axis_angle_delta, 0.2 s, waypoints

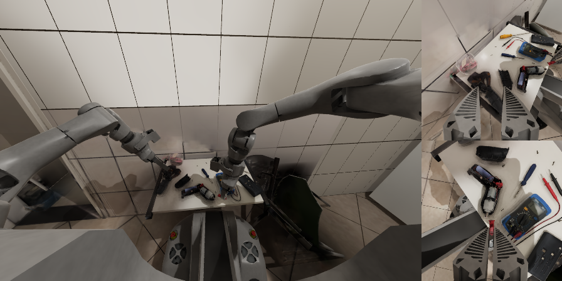R 166 -48 54, 6 11 -99, 87 -49 0, 11. L 304 272 134, 31 -35 -88, -74 -67 0, 65. Base. Camera -241 28 607, 86 -2 -50, -2 -100 1

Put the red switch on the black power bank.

right position: 0.4 -0.2 2.4; rotation: 0.40 -0.28 -0.87 4.5; gripper: 0.5
left position: 0.0 0.0 0.0
base: 0.0 0.0 0.0
